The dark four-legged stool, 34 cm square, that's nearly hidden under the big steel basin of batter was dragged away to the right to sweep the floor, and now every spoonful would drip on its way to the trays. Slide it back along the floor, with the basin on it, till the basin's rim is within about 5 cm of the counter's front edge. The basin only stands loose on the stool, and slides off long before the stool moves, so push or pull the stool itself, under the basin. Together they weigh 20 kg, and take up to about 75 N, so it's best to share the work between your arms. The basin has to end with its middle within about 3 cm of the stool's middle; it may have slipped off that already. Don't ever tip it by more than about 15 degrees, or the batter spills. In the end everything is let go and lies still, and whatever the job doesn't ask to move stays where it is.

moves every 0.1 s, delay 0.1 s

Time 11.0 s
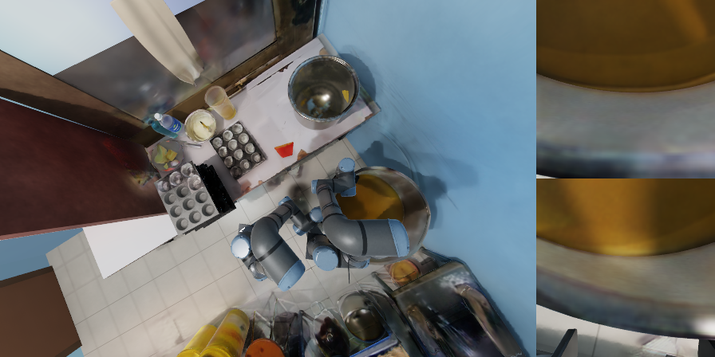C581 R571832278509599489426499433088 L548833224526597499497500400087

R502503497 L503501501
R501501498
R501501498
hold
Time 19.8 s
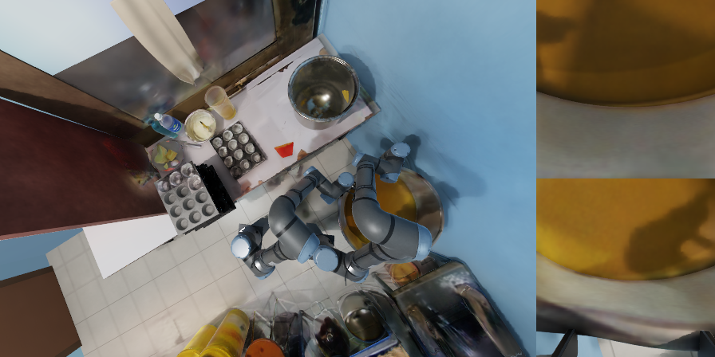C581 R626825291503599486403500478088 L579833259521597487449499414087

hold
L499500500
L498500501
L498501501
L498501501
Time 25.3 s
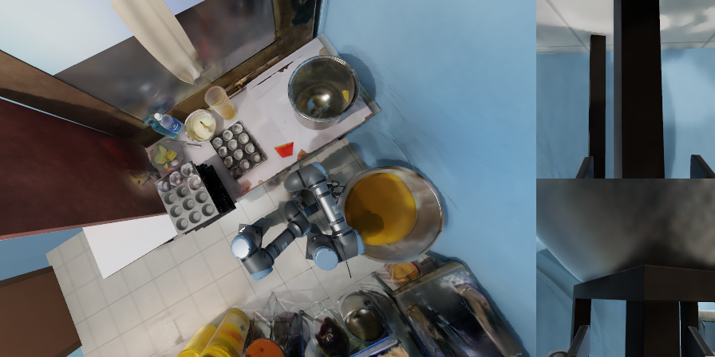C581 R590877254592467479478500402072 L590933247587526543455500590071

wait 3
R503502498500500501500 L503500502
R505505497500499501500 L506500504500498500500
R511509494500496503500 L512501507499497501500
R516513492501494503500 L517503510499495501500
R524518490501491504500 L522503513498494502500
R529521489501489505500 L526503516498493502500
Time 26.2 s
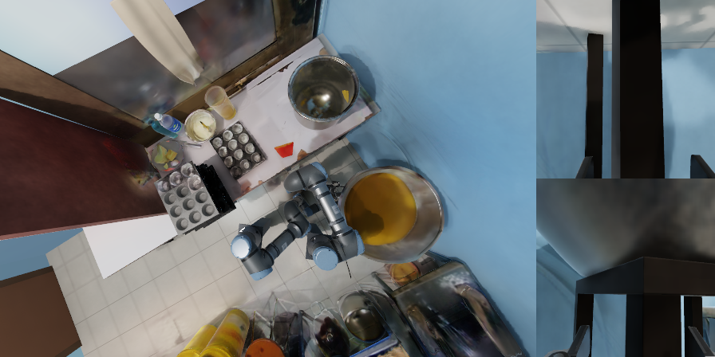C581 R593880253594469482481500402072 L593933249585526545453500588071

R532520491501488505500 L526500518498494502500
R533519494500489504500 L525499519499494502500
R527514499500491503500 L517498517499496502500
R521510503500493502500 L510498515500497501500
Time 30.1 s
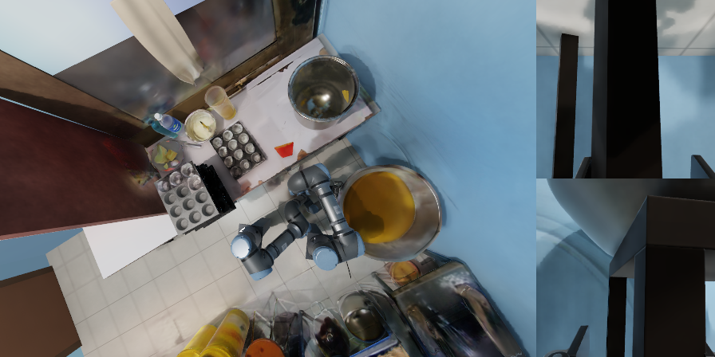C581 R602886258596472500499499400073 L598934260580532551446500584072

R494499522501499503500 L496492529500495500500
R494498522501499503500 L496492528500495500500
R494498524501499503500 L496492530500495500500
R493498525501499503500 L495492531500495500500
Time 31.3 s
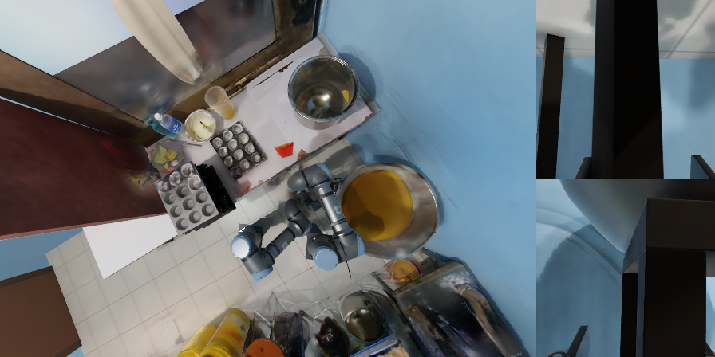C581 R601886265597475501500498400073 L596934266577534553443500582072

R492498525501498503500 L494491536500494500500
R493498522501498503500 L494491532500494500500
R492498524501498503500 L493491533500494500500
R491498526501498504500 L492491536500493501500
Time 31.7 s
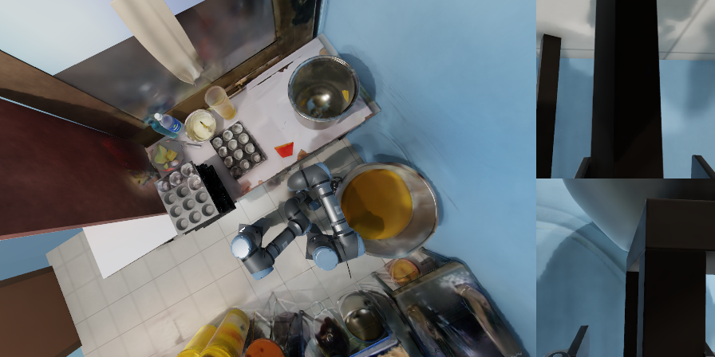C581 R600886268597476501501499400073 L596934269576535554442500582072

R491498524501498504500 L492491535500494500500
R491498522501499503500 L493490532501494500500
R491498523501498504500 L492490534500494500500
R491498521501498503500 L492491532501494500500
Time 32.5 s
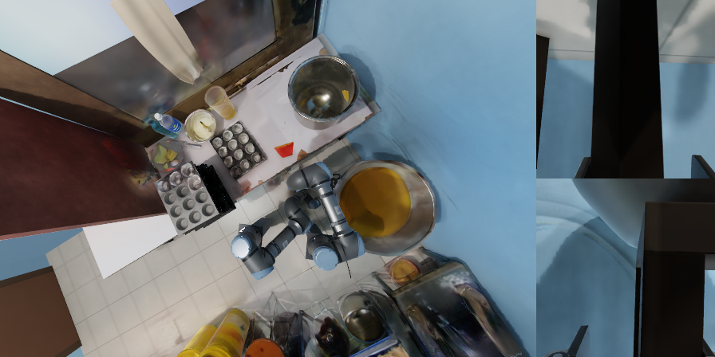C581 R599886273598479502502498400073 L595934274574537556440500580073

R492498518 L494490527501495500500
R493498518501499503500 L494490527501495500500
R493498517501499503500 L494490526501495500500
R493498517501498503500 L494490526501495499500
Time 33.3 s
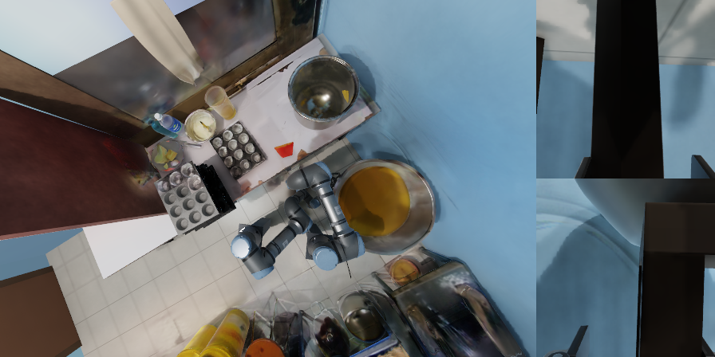C581 R598886275598481503502498400073 L594934276573538557438500579072

R493498516 L494490525501495499500
R493498516 L494490525501496499500
R493498516 L494490524501496499500
R493498515 L495490524501496499500
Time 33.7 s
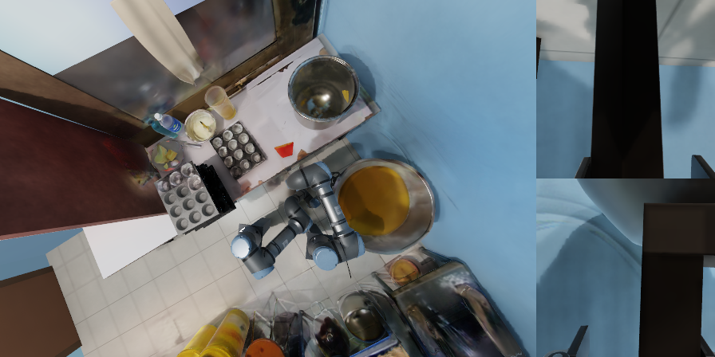C581 R597886277598481503503498400073 L594934277572538558437500578072

R493498515 L494490524501496499500
R494498513501499502500 L495490523501496499500
R495498511 L495490521501496499500
R495498512 L495490521501496499500
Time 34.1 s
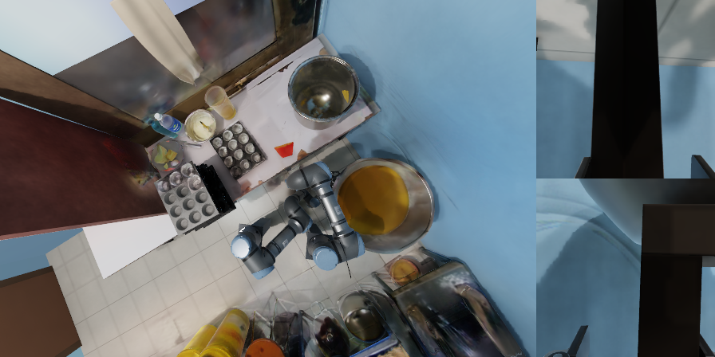C581 R597886278598482503503498400073 L593934278572538558437500578072

R495498512 L495491520501496499500
R495498511 L496491519501497499500
R496498508 L497491516502497499500
R496498508 L497491516502497499500
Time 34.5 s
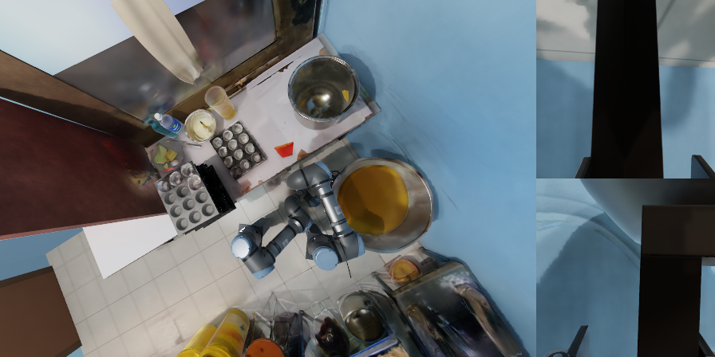C581 R596886279598482503503498400073 L593934280571539559436500577072

R496498507 L497491516502497499500
R496498507 L497491515501497499500
R497499506 L498491514501497499500
R497499506 L498491513501497499500
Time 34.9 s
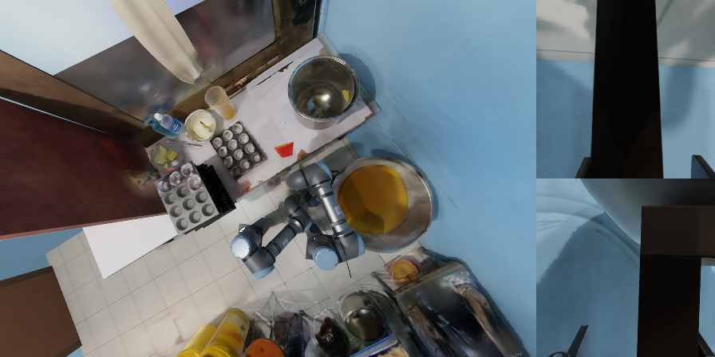C581 R596886279598482503503499400073 L593934280571539559436500577072

R500500500500500500500 L500500500500500500500
hold
R500500499 L501500499
R500500498
R500501497 L501500498
R500501498 L501500497
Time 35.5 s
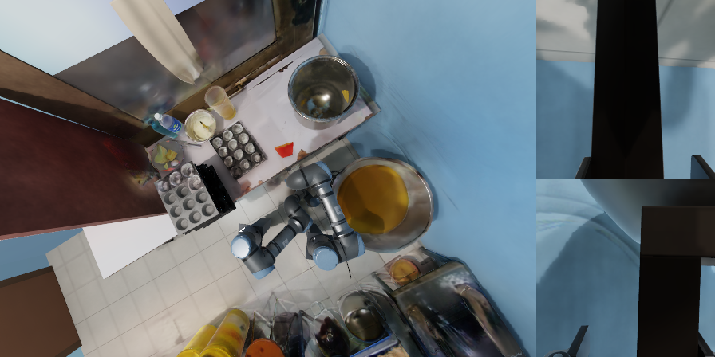C581 R596886279598482503503499400072 L593934280571539559436500577072

R499500498 L501500497
L501500498
L501500498
hold
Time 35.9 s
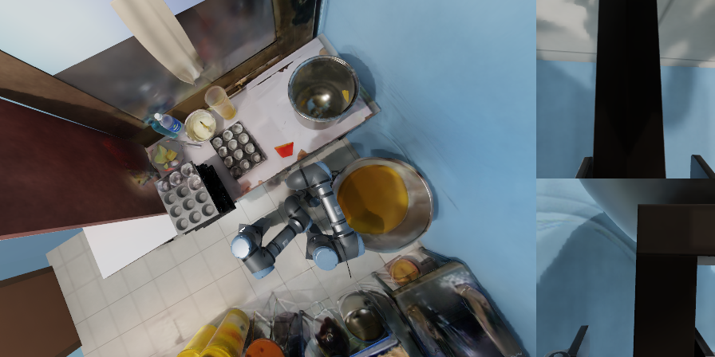C581 R596886279598482503503499400072 L593934280571539559436500577071

hold
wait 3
R505502501501498503500 L504498503500498500500
R509505501501496505500 L508497507499495501500
R509507503501495506500 L506497508499494501500
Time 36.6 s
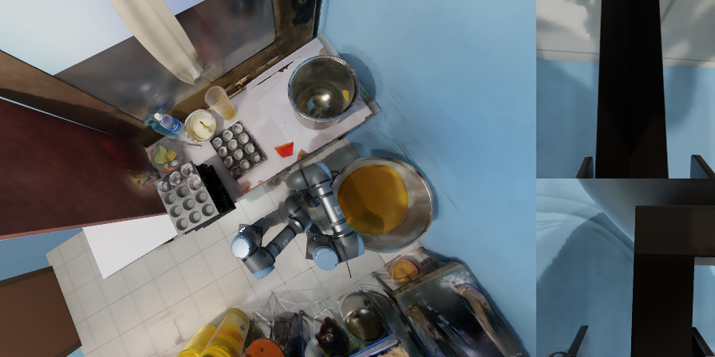C581 R596886279599483504504499400072 L593934280571539559435500576071

R508508504501495507500 L504497508498493502500
R505506505500496505500 L501496508499494501500
R502504505500497504500 L501495508499496501500
R501502505 L500496508
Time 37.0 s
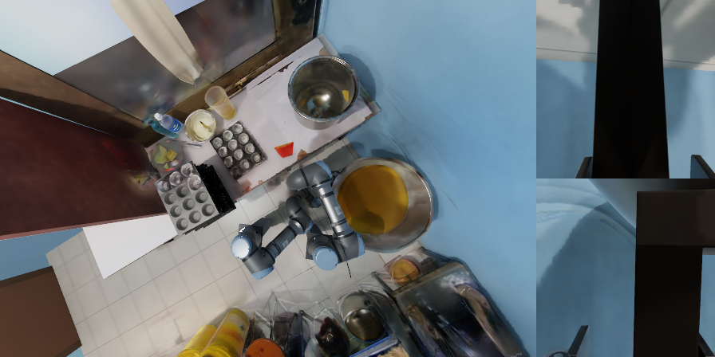C581 R598887280599488507507500400073 L594933281567540563432500573071

R500501506 L500496507
R499500507 L499496508
R499500508 L499496509
R498499509 L499495511
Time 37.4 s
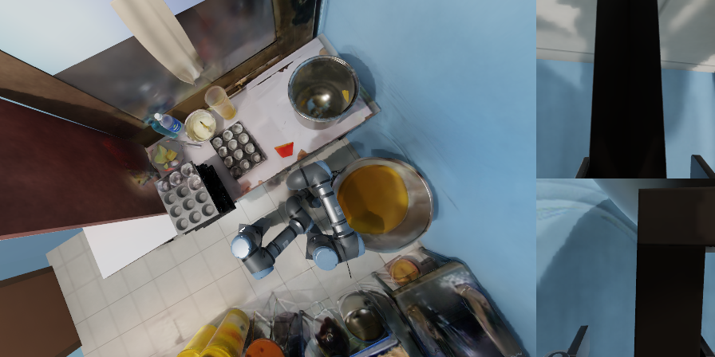C581 R598888280599489508508499400073 L594933282566541562431501573072

R497499511 L498495513
R496499512 L497494515
R496499514 L496494517
R495498516501500502500 L495493519
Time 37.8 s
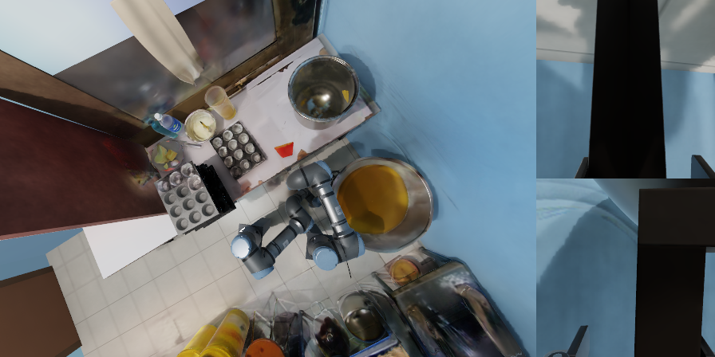C581 R598887280599489508508499400073 L594933282567541562432501573072

R494498517 L494492520
R493498519 L494492522
R492498520501499503500 L493491525501497500500
R491498522501499503500 L492491527501497500500
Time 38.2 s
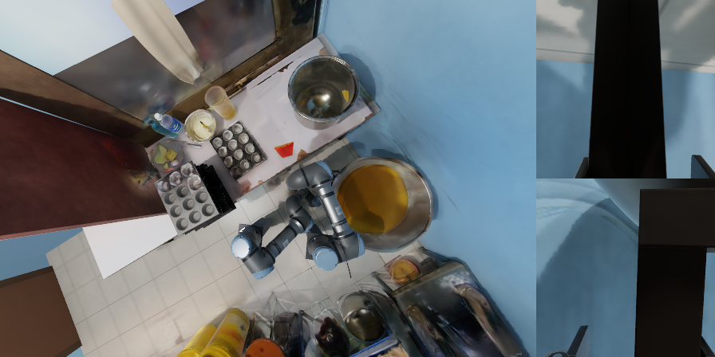C581 R598887281599490507506499400073 L594933283567542561432501574072

R491498522501499503500 L491491527501496500500
R492498521501499504500 L491492527501497500500
R491498523501498504500 L490491529501496500500
R491498523501498504500 L490491529502496500500
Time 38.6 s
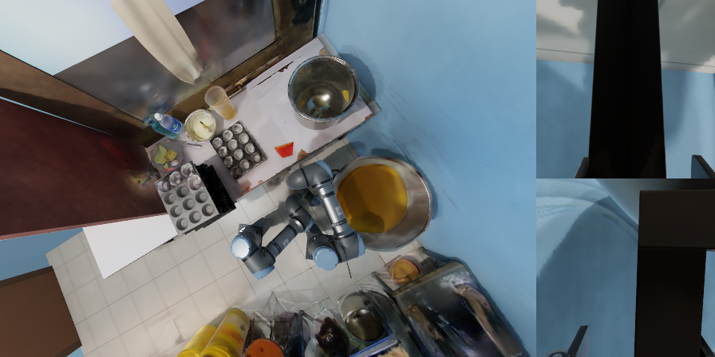C581 R597887282599491506506499400073 L593933284567542561432501573072

R490498524501498504500 L490491530502496500500
R490498525501498504500 L489491531502496500500
R491498523501498503500 L490492530501496500500
R490498525501498504500 L488493532501496500500
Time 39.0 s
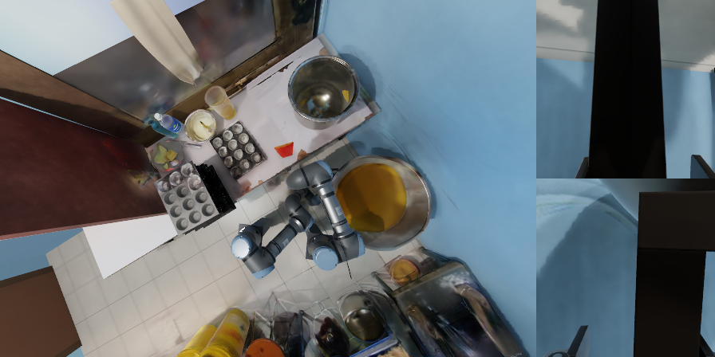C581 R597887284600492506506499400073 L593932286567542562432501573072

R489498527501498504500 L487493533501495500500
R488498529502498504500 L486493535501495500500
R489497527501498504500 L487493534501495500500
R488497529501498504500 L486493536501495500500
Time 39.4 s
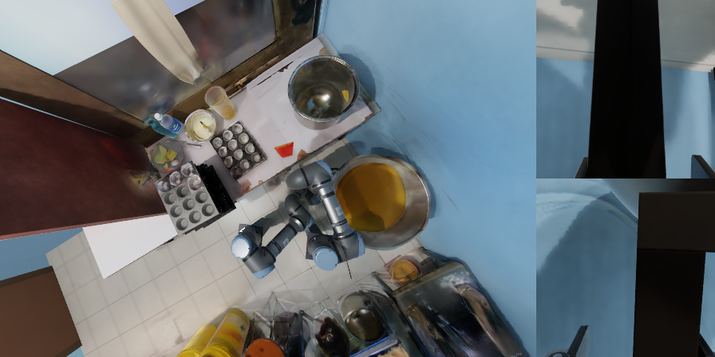C581 R596887285600493505505498400073 L593932287567542562432501573072

R487497531502498504500 L485492537501495501500
R486497533502498505500 L484492539501495501500
R487497532502497504500 L484492538502494501500
R489498527502497504500 L485493535501495501500
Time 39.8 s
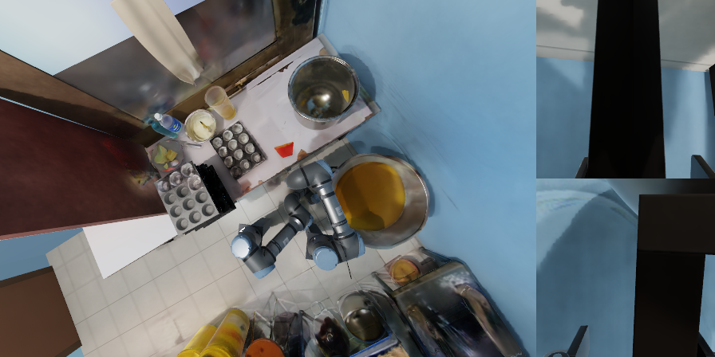C581 R594887288600496505505499400073 L591932291566542562431501572072

R490498524501498503500 L486493532501495500500
R489498527501498504500 L486493532501495500500
R489498527501497504500 L485493534501495500500
R489498526502497503500 L486493534501495500500
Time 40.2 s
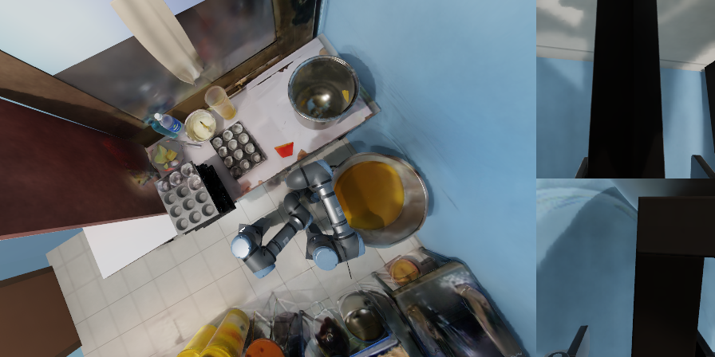C581 R593887290600498505505498400073 L590932293566542563430501572072

R490498523502497503500 L486493533501495501500
R492498519501498502500 L488493528501496501500
R493498516 L489494526501496501500
R493498519 L488494528501496501500
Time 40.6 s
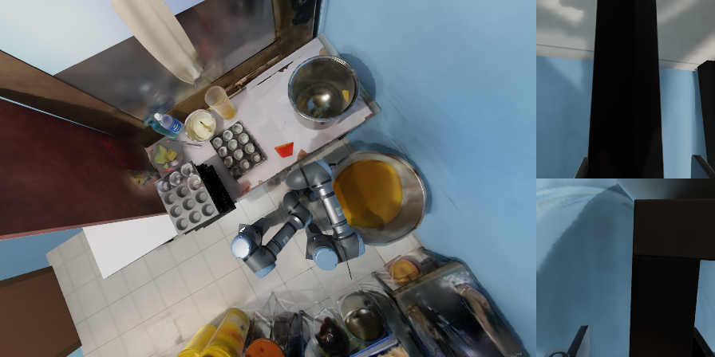C581 R592887293600499506506498400073 L589932296565542563430501571072

R492498520502498502500 L488494529501496501500
R493498519502498502500 L489494526501496500500
R492498520501498502500 L488493527501495500500
R492498521502498502500 L488493528501495500500
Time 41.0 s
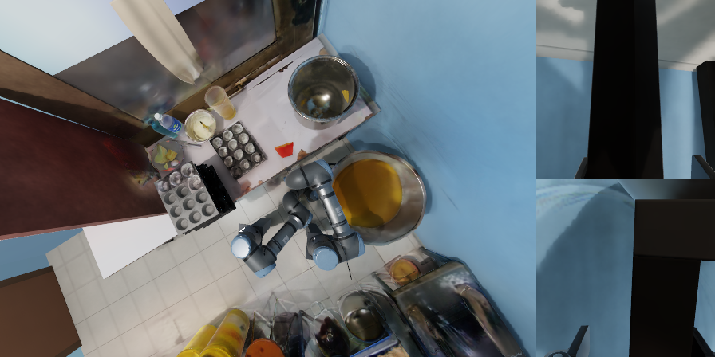C581 R591887295600500506506498400073 L588932298564543564429501571072

R493498518501498502500 L488493526501496500500
R495498513 L491493520501497500500
R496499511 L492494518501497500500
R496499511 L493494517501497500500
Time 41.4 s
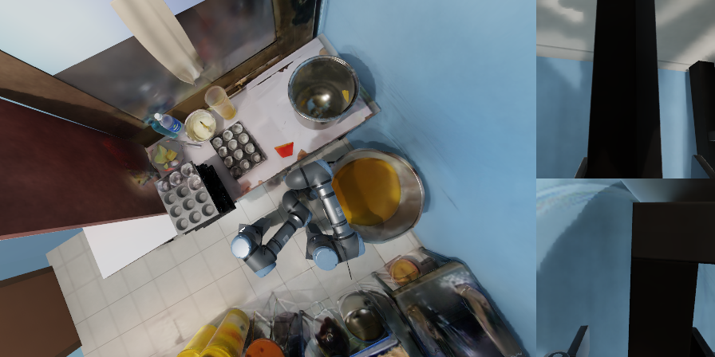C581 R590887298600501507507499400073 L587932301563543564428501570072

R497499510 L493494517501497500500
R496499511 L493494517501497500500
R497499510 L494494516501497500500
R497499510 L494494516501497500500
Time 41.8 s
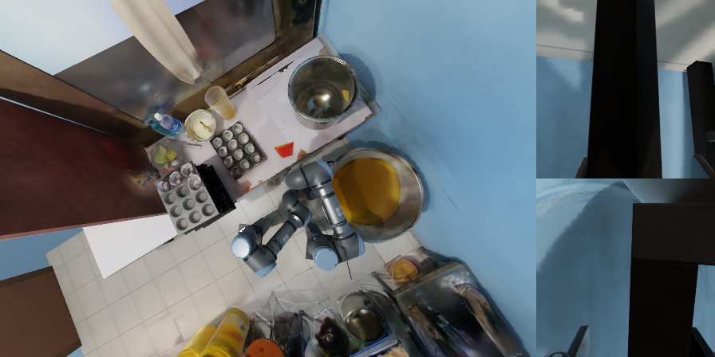C581 R590887299600502507507499400073 L586932302563543565428501569072

R497499509501499501500 L494494516501497500500
R497499509 L494494516
R497499510 L493494516
R496499510 L493494517
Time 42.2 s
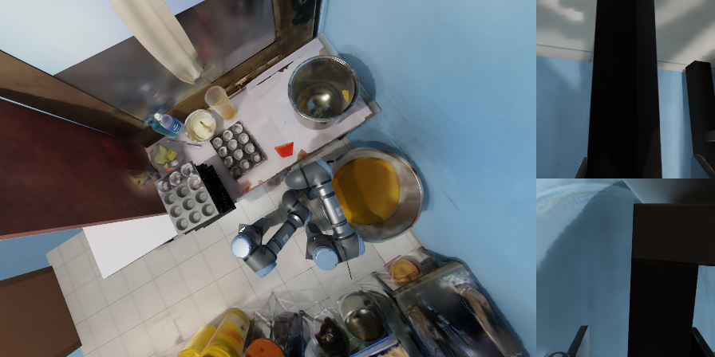C581 R589887299600502506506498400073 L586932302563543565428501569072

R496499510 L493494517501497500500
R496499511501498501500 L493494517501497500500
R496499511 L493494517501497500500
R496499511 L494494516501497500500
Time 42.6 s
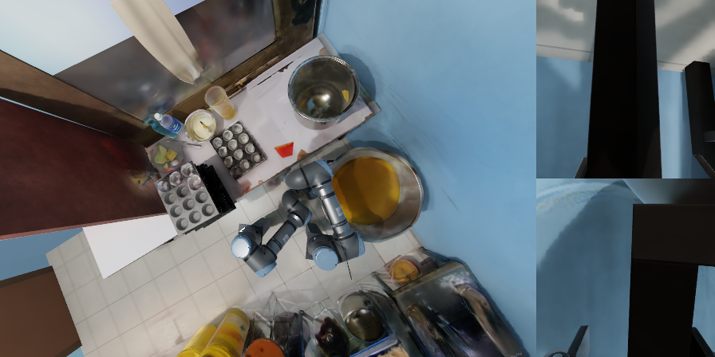C581 R589887300600502506506498400073 L586932303563543565428501569072

R497499510 L494494515501497500500
R497499508 L495494513
R498499508 L495494512
R498499507 L495494512
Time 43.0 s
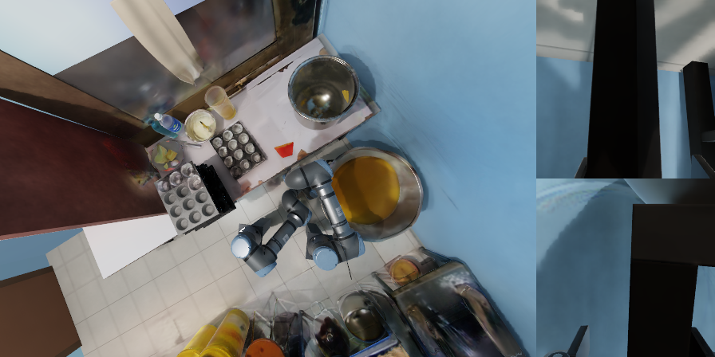C581 R589887301600503507507498400073 L586932303562544565427501569072

R498499507 L495494512
R498499507 L495494512
R498499507 L495493512
R500500500500500500500 L500500500500500500500
hold
R500500499 L501500500
R500500498 L501500499
R500499497 L501500498
R500500498 L501501498
R500500498 L501501498
L501501498
hold
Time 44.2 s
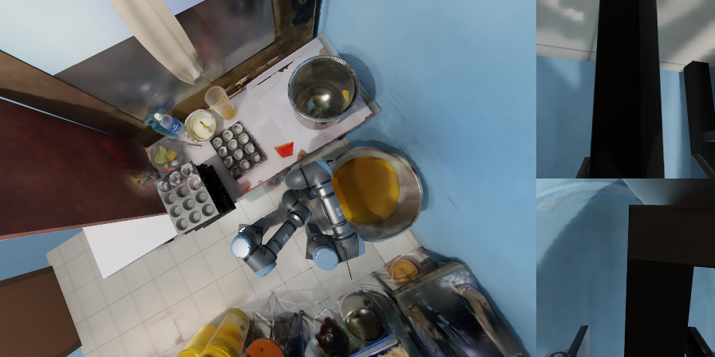C581 R589887300600503507507498400073 L586932303562543565427501569071

hold
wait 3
R505501499500501502500 L501499501501501500500
R510503499501502505500 L502498502501502500500
R509503501501503506500 L501497503502503500500
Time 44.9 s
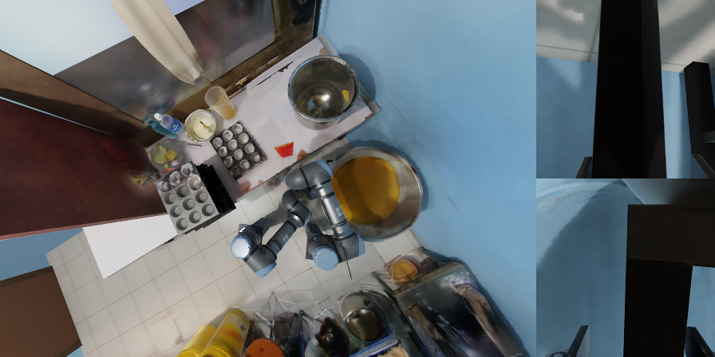C581 R589887300600503506507499400073 L586932303562543565428501569071

R508503502501503507500 L500497504502504500500
R504502504501502506500 L499497505501503500500
R502500505500502504500 L498496505
R501499505 L499496505
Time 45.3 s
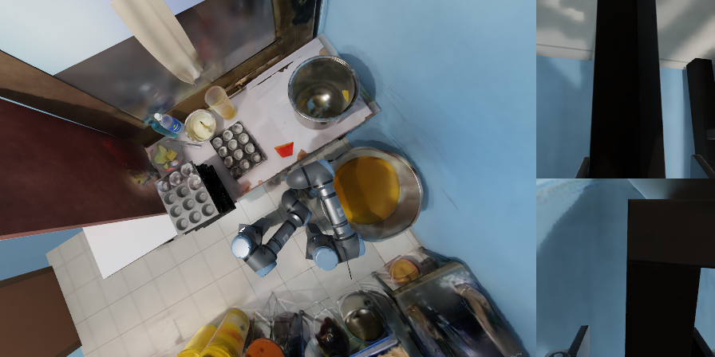C581 R591888301600509504504500400073 L586932304564543564429500571071

R500498505 L499495506
R499498506 L500494508
R499497508 L499494509
R498496509 L499493511
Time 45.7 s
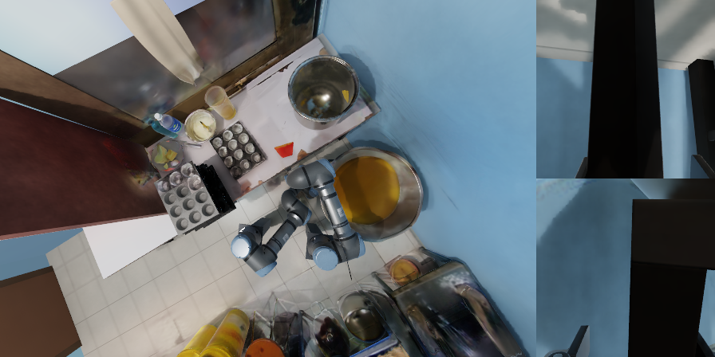C581 R591888301599510503503499400073 L586932303565543563430500572072

R497496511 L498493513
R496495513 L498492515
R495495515 L497491517
R494494517501498501500 L496491519501497500500
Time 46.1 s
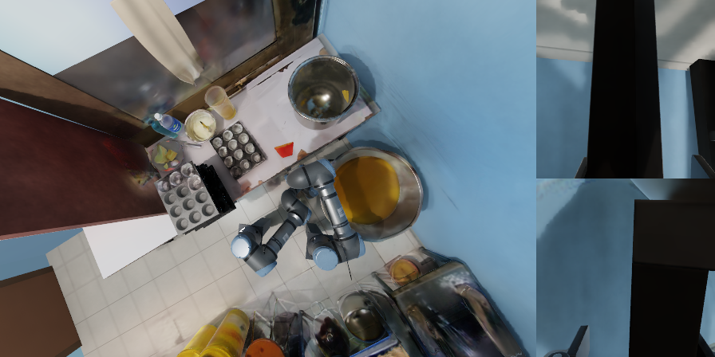C581 R591888301600510502502499400073 L586932304565544562431501572072

R493494519 L495490521501497500500
R493493521502497501500 L494489523501496500500
R493493521502497501500 L494488524501496500500
R492493523503497501500 L492488527501495500500
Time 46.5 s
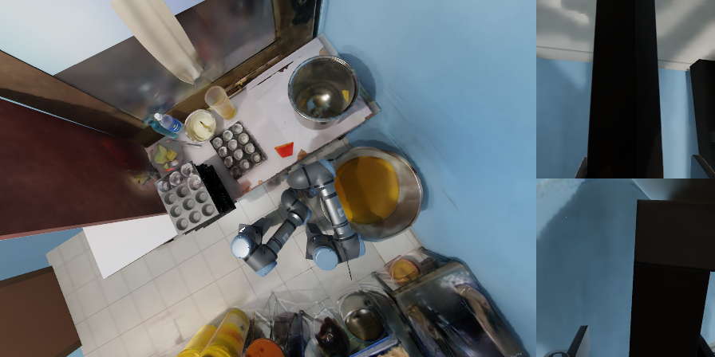C581 R591888301599510502502498400073 L586932304565544562431501572072

R491493524503497501500 L492488528501495500500
R491493525502496501500 L491488529501495500500
R491493525502496501500 L491488529502494500500
R490493527502496501500 L490488531501494500500
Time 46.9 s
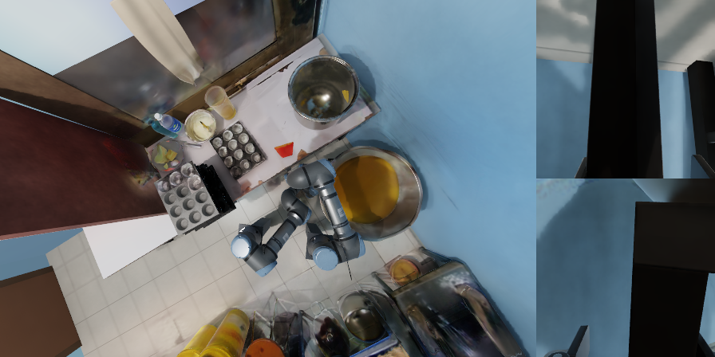C581 R590887302599510502503497400073 L586932306564545562430501572072

R490493527503496501500 L489488532501494500500
R490493524502496501500 L490488529501494500500
R491494522502496501500 L490489528501495500500
R491494522502496501500 L490490528501495500500
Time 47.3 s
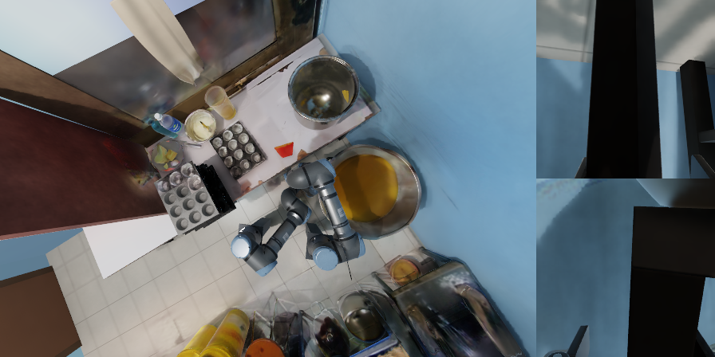C581 R589887306599511504504498400073 L585931309562545564428501570072

R492495520502497501500 L491490526501495500500
R493496518502497501500 L491491526501495500500
R492495520502497501500 L489491528501495500500
R492495522502496501500 L488491529501495500500
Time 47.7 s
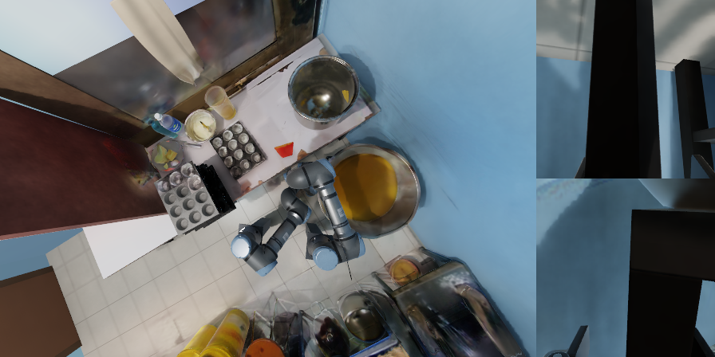C581 R588887307599512505505498400073 L585931311561546565427501569073

R491495523502496500500 L488491529501494500500
R500500500500500500500 L500500500500500500500
R500500500 L500500500
R501499494 L502500494
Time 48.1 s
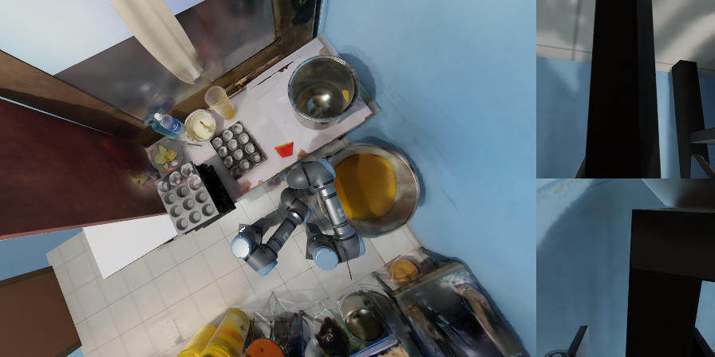C581 R588887308599512506506498400073 L584931312561546565427501568072

R501499494 L505500490
R501499494 L505500489
R500499496 L506499491
R500499498 L504499495
